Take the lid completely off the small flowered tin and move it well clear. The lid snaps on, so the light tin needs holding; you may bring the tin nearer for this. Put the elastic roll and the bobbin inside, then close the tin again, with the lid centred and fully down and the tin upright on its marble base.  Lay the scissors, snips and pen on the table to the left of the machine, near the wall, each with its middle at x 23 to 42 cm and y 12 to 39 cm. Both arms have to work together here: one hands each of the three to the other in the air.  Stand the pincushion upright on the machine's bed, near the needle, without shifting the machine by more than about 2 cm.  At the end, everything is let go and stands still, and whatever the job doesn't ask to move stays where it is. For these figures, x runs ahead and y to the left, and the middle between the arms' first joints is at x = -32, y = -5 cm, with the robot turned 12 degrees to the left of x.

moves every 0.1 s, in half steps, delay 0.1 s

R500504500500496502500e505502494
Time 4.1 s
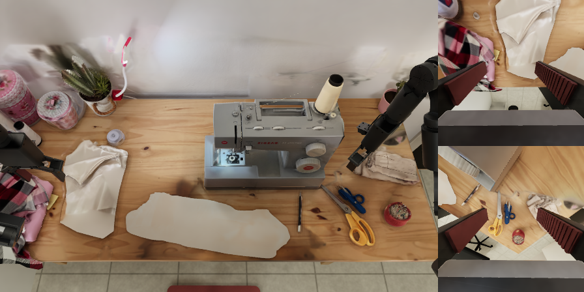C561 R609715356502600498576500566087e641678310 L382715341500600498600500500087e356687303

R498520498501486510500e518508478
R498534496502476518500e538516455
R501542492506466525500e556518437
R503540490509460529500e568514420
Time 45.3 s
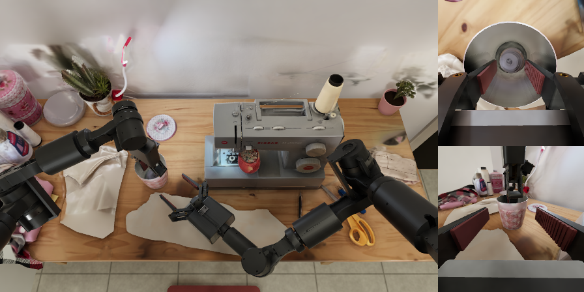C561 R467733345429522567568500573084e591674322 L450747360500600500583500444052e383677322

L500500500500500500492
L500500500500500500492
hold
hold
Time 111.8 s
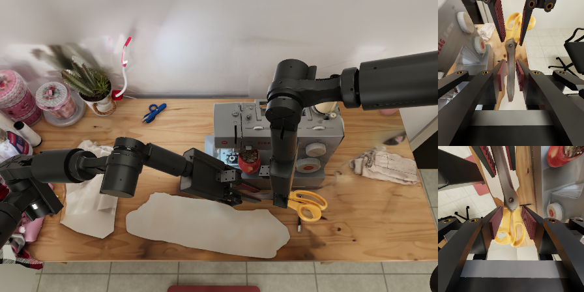C561 R547698321517598494529500596038e597565314 L529698323573568497496500400019e389670327

hold
hold
hold
hold
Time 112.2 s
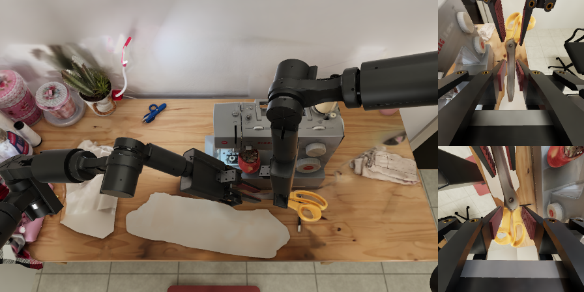C561 R547698321517598494529501596038e597565314 L529698323573568497496500400019e389670327

R500500500500500500514
R500500500500500500513
R500500500500500500512
R500500500500500500506
hold
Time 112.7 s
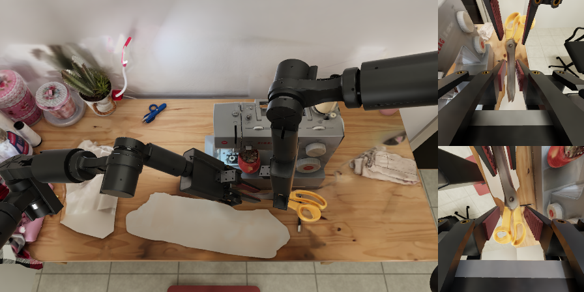C561 R547698321517598494529501596048e598565314 L529698323573568497496500400019e389670327

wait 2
R502488500
R502476500
R514456503
R526442504
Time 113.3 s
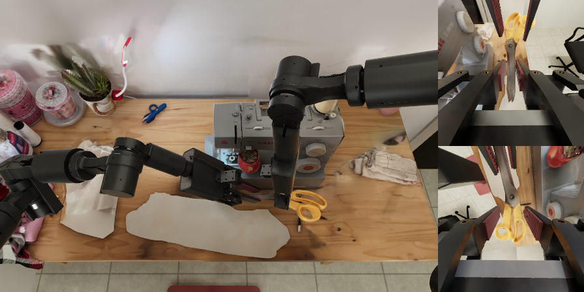C561 R549693321517598494528501596048e600563313 L529698323573568497496500400019e389670327

R524452506
R518470506
R510486501
R502496500
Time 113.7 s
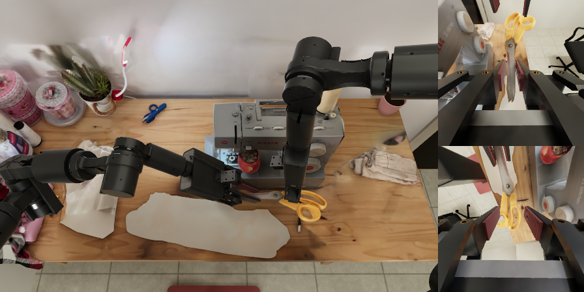C561 R552686322517598494528501596048e605561310 L529698323573568497496500400019e389670327

hold
hold
L483510514498498500490e482506494
L431532550494492503490e437518482
L361560588491486507490e383526461
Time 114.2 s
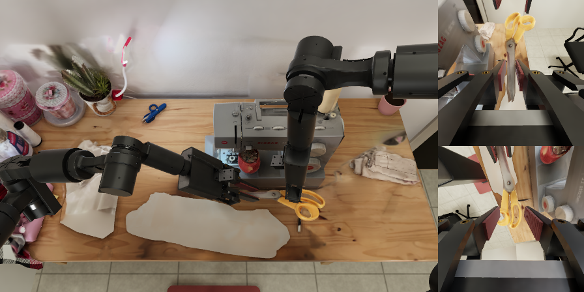C561 R552686322517598494528501596048e606561310 L524700327573568497497498400019e381672324

L301580606491482511490e341524437
L262588598491482513490e325510418
L244582579493482515490e324488403
L258564552494484518490e346468405
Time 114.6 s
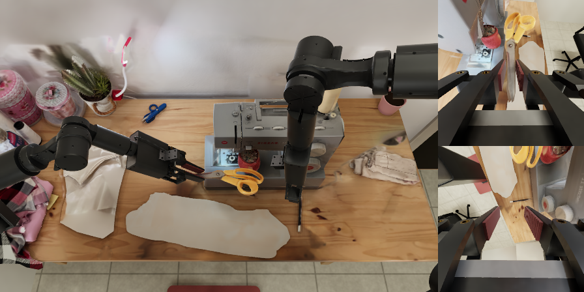C561 R552686322517598494528501596048e606561310 L479717347567574502508495400019e353673312

L309542526499490514490e387462423
L376522513499494510490e429470447
L449510503e474486481
L490502499
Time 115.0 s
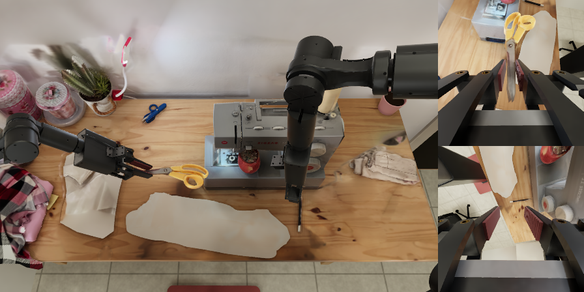C561 R552686322517598494528501596048e606561310 L451723351561580504513495401019e334669300

hold
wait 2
L503500514502498498490e504506498
L511502555505488494490e516522497
L518506604509476489490e532544497
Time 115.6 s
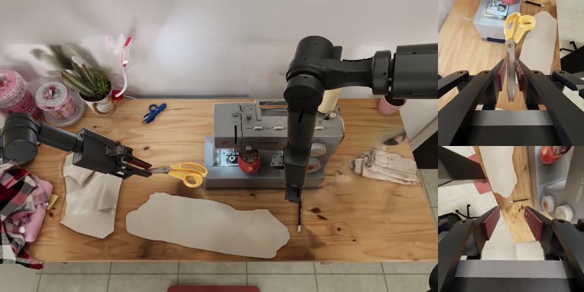C561 R552686322517598494528501596048e606561310 L452723356562578507516496401019e336671299

L519516638511468485490e549562492
L513528658511460485490e565574488
L501546659509456487490e576578485
L491568640507458489490e580574479
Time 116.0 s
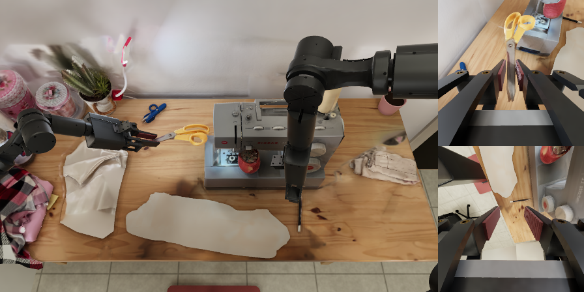C561 R552686322517598494528501596048e606561310 L453728388564570532543502410019e348683297

L487586615503460492490e585570474
L488598583498466496490e585562474
L493596554498474498490e575550473
L497580528498480498490e557536475
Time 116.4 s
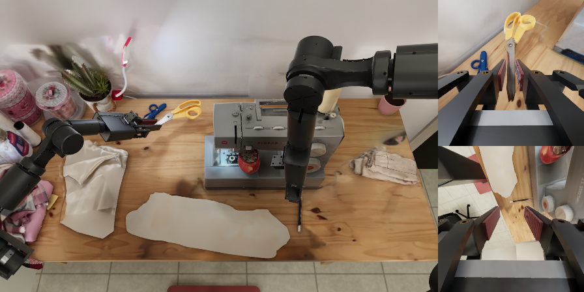C561 R552686322517598494528501596048e606561310 L449747408556568548564502423019e362695293

L501550510498488500490e536520483
L502522502e516508496
L502506500
hold
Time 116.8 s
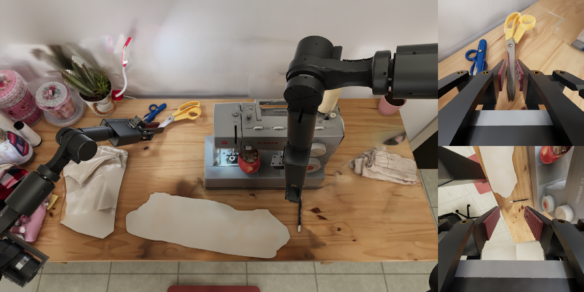C561 R552686322517598494528501596048e606561310 L450753409553568550568501426019e368699290

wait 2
L500510500
L500524500
L500518500498500500527
L500506498498500500527
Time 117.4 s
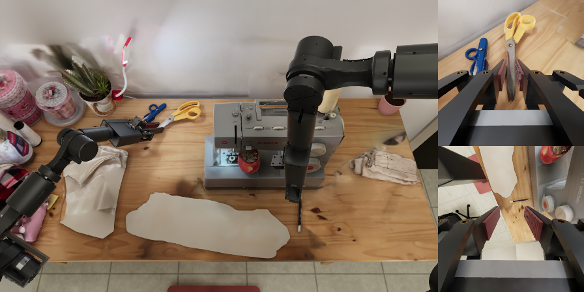C561 R552686322517598494528501596048e606561310 L450756409553569550568500427020e369699290

L500500500500500500525
L500500500500500500508
hold
hold
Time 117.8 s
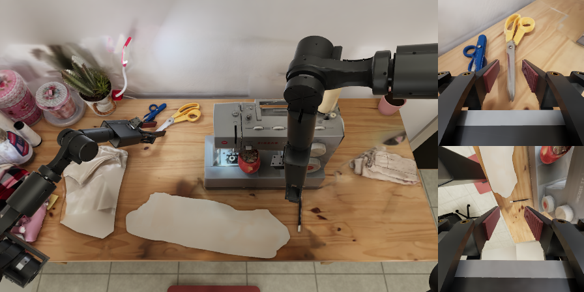C561 R552686322517598494528501596048e606561310 L450756409553569550568500427045e368699290

hold
L499488492
L495472487
L505452466500508500500
L513440445500514500500
L527438430500518500500
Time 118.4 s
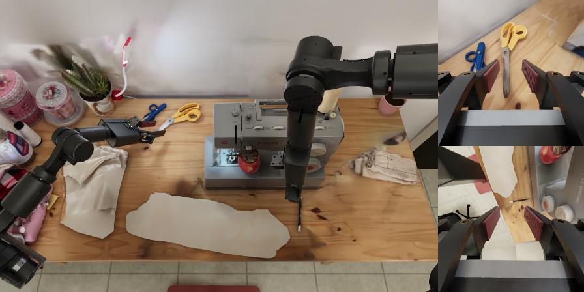C561 R552686322517598494528501596048e606561310 L452746403556568547564500424045e366699288

L537440425502520500500
L539442421500520498500
L539444421500522498500
L539444421500522500500
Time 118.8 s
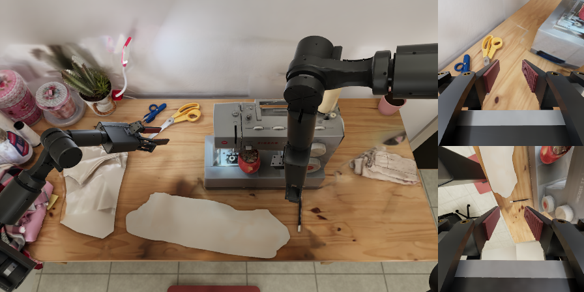C561 R552686322517598494528501596048e606561310 L460734386563567538552500415045e362698287

L539442421500522500500
L539442421500522500500
L539442423500522500500
L539442423500522500500
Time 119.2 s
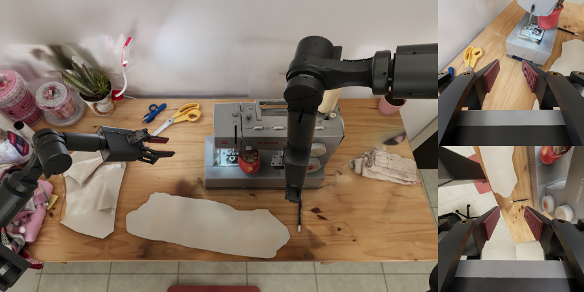C561 R552686322517598494528501596048e606561310 L468723369568568527538499407045e360696289

L539442423500522500500
L539444427502520500500
L539444427502520500500
L529460448500516500500
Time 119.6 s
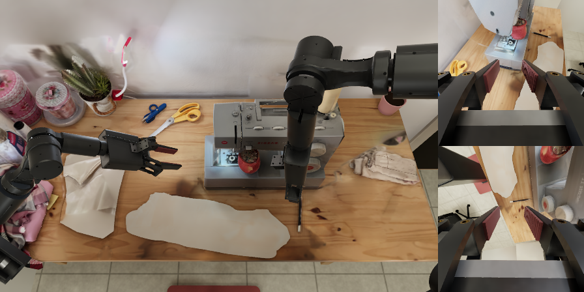C561 R552686322517598494528501596048e606561310 L476711354571568517523500403045e361695293

L517476469500510498500
L507488487
L502496496
hold
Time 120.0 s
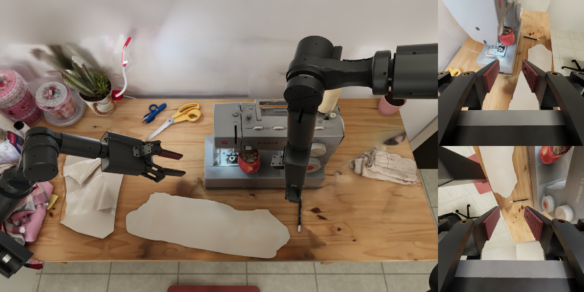C561 R552686322517598494528501596048e606561310 L478708350573567514519500402045e362694295

hold
R500508498500506500500e498500502
R500532498498520502500e497506508
R500564496496538504500e496516520
R509592495493556505500e495526528
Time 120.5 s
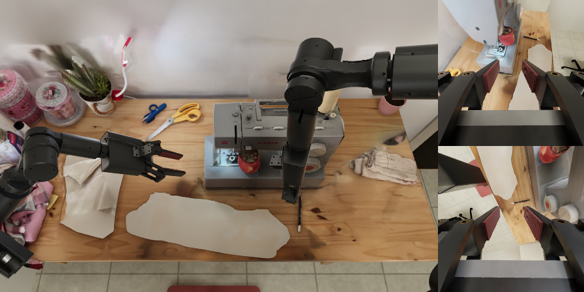C561 R551692322513599491542502591048e605562312 L478708350573567514519500402045e362694295

R515610493492568503500e495532534
R526622496492580501500e492538539
R536628499494586499500e494540540
R548624502496586496500e495542538
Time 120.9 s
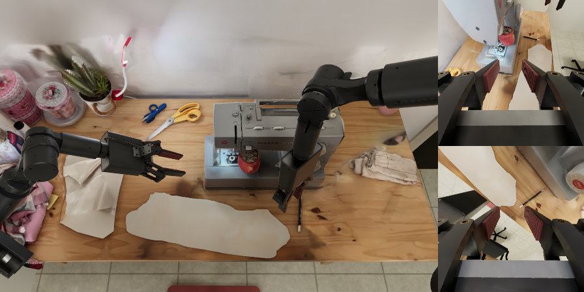C561 R554716322502598482585507552048e604569318 L478708350573567514519499402045e362694295

R560618504497582492500e493542535
R566604508499576492500e493540531
R566586508501564492500e498534526
R558564507503548492500e498526520
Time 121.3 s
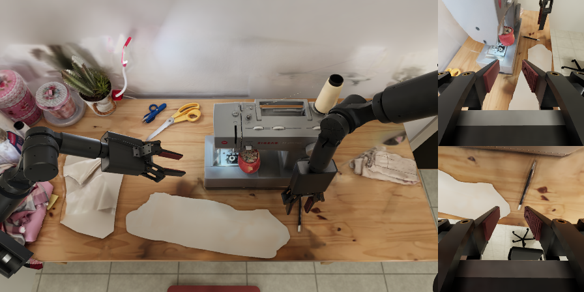C561 R566737324497598482600503498049e603576324 L478708350573567514519500402045e362694295

R538538502503528494500e499516512
R516514499500510498500e500506504
hold
hold
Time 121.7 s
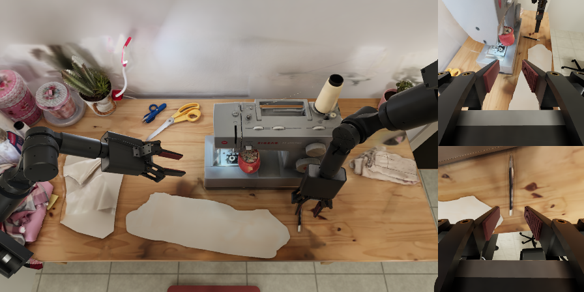C561 R571742324497598482599501486049e603579327 L478708350573567514519500402045e362694295

hold
hold
R498532498e483524514
R495588491500502498500e460570539
R496602484e458584542
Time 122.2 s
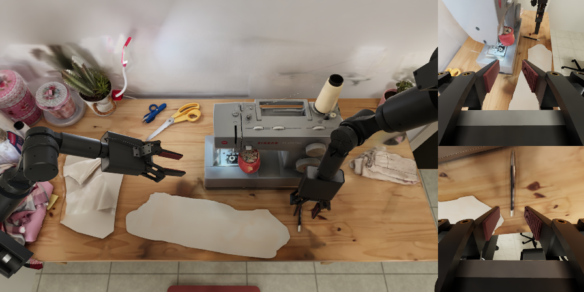C561 R570749324497598483599500484049e601583329 L478708350573567514519500402045e362694295

R497556484e478548520
R499516494
hold
hold
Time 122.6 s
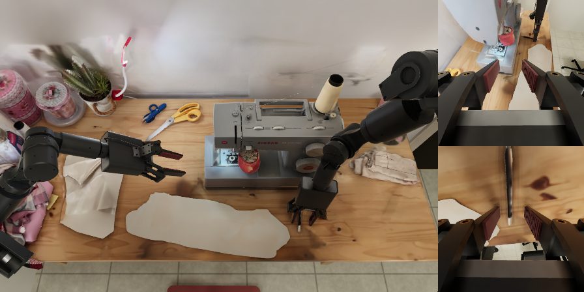C561 R571757321498598482599499484049e597591333 L478708350573567514519499402045e362694295

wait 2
R500502500
R500504500
Re520508504
R500504500e524510504
R500504502
hold
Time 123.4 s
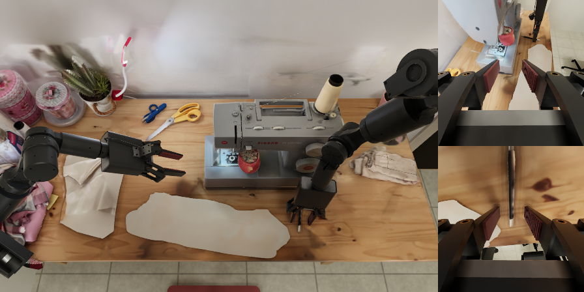C561 R570758322498598483599499485049e599592333 L478708350573567514519499402045e362694295

R500504500
R500504500
hold
R500504500
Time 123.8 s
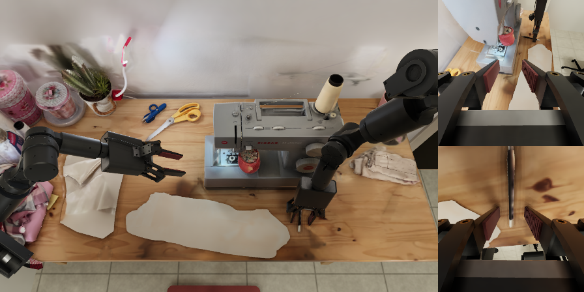C561 R570758322498598482599499485049e599593334 L478708350573567514519499402045e362694295

R500506500e510508503
Re512506503
R500500500
hold
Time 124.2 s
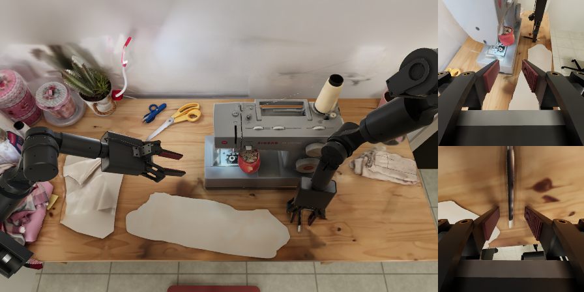C561 R571759322498598482599499485049e601594334 L478708350573567514519499402045e362694295

hold
R500498500
R502496500
hold
R500494500
R500490500
R500494500500500500460
R500498500500500500460
R500500500500500500462
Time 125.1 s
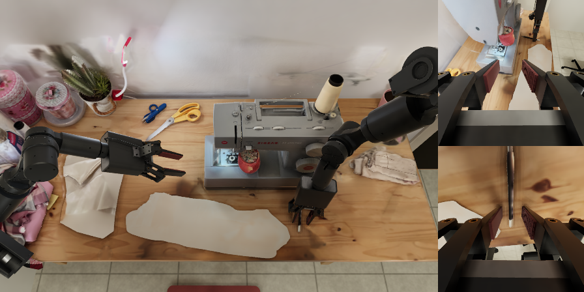C561 R571758322498598482599499485018e601593334 L478708350573567514519499402045e362694295

R500500500500500500482
R500500500500500500493
R500500500500500500493
R500500500500500500493
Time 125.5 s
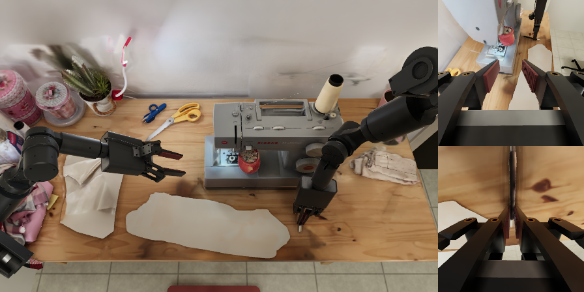C561 R571758322498598482599499485008e601592333 L478708350573567514519499402045e362694295

R499486490500494500493
R498474480500488500493
R497466470500476500493
R498462462500466500493
R496464459500462500493
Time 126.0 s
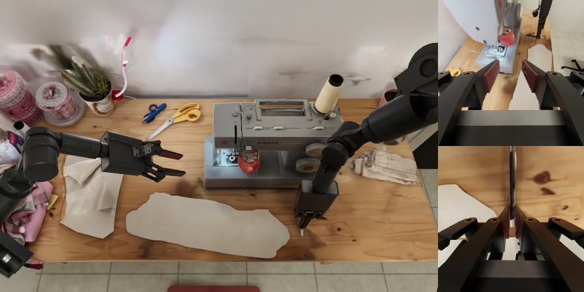C561 R570751316501598482600499500008e599587331 L478708350573567514519499402045e362694295

R496470461500460500493
R496474461500460500493
R497474464502460500493
R497474464502460500493
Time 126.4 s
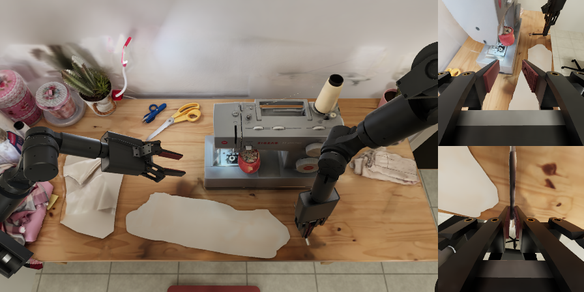C561 R570745308506598483596499529008e594581327 L478708350573567514519499402045e362694295

R495474463500458500493
R493472467500460500493
R491472471500460500493
R477466484500460500493
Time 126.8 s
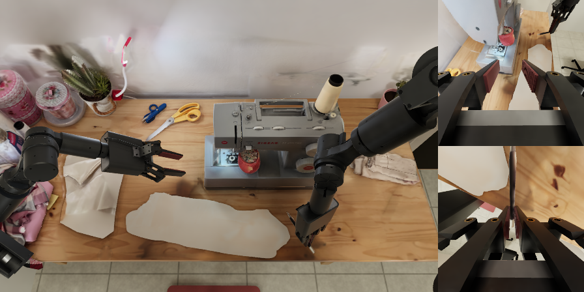C561 R569740301510598485583500556008e589576323 L478708350573567514519499402045e362694295

R464462497500460500493
R444454519500460500493
R428446536502460500493
R422444543502464502493
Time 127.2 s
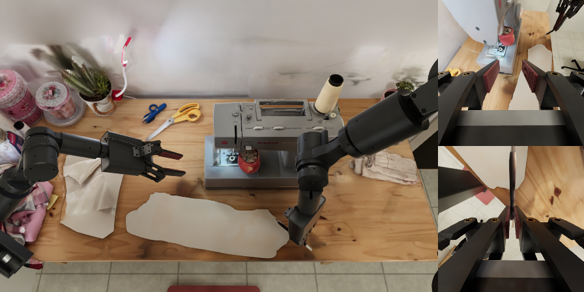C561 R559731304515598489562499579008e587573320 L478708350573567514519499402045e362694295

R422444543500462502493
R424446541500464500493
R424446539500466500493
R445462529500476502493
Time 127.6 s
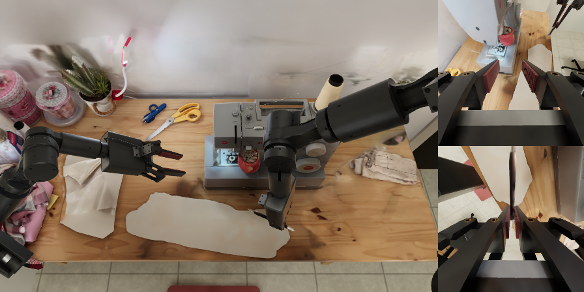C561 R545719312517598493537500593008e584572318 L478708350573567514519499402045e362694295

R464476519502486502493
R485490507500494500493
hold
hold
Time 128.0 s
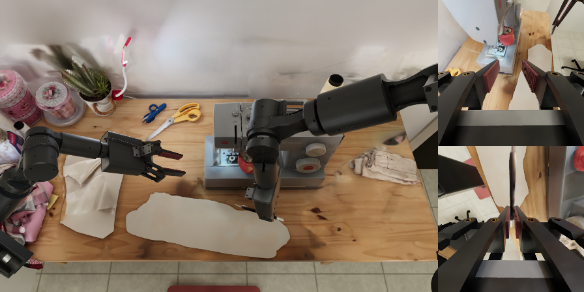C561 R540716315517598495532500595008e583572318 L478708350573567514519499402045e363694296

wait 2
L527504486500508500500e517498514
L591510450498534500500e558492548
L655512408498560500500e605480582
L673504387500570500500e630464592
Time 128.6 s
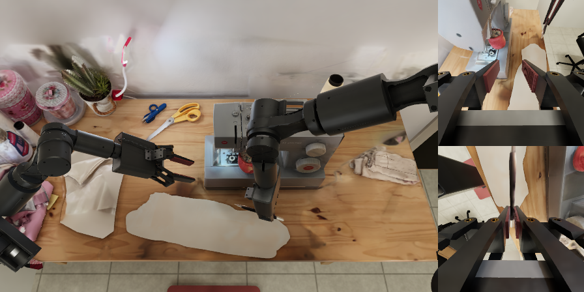C561 R540716315517598495532500595008e583572318 L494710340574568496496499400045e372691303

L651494389502564500500e627454582
L595492424500542500500e590462552
L539494467500518500500e540482522
L511498495
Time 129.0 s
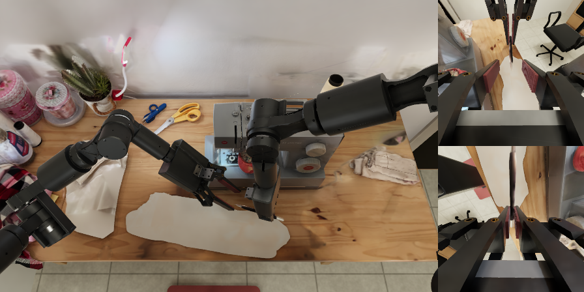C561 R540716315517598495532500595008e583572318 L516709323569567473464500407045e390686315

hold
hold
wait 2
L513514495e506504497
L538542483e519512488
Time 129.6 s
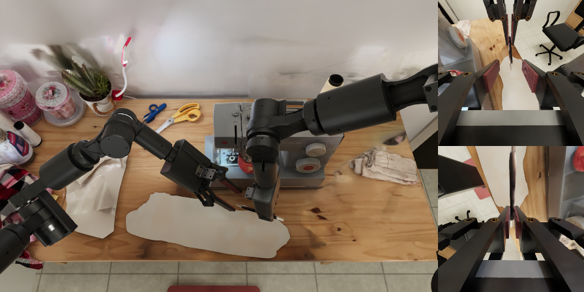C561 R540716315517598495532500595008e583572318 L517710324569568473464500407045e392686315

L544548480e524514484
L523528486e513508491
L507506495
hold
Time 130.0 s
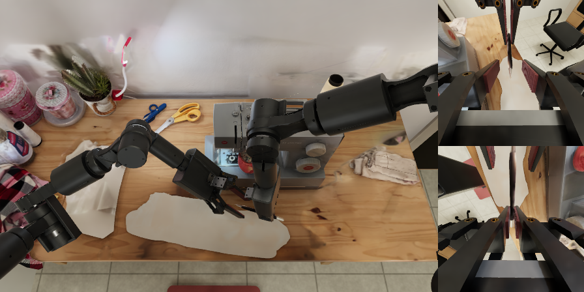C561 R540716315517598495532500595008e583572318 L522716321568568473463500407045e394687313

hold
hold
L500500500500500500460
L500500500500500500460
L500502500500500500467
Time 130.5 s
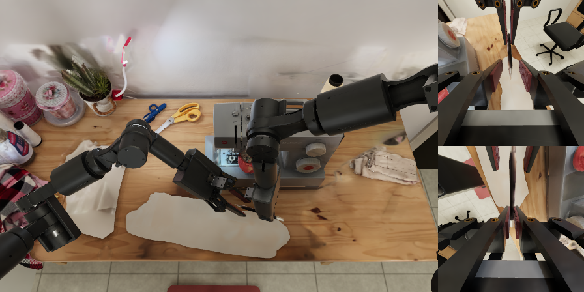C561 R540716315517598495532500595008e583572318 L522716321568568473463500407014e394687313

L500500500500500500487
L500500500500498500495
L500500500500500500495
L500500500500500500495
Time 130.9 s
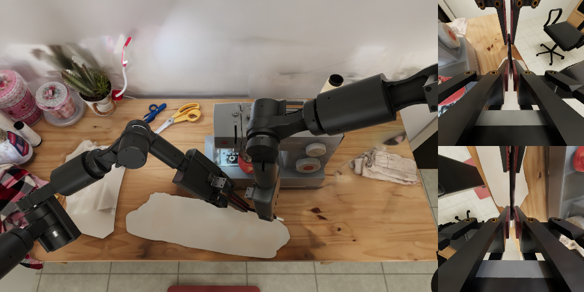C561 R540716315517598495532500595008e583572318 L523716321569568473463500407006e394687313

hold
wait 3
R500500502500500500540
R500500500500500500540
R500500500502500500537
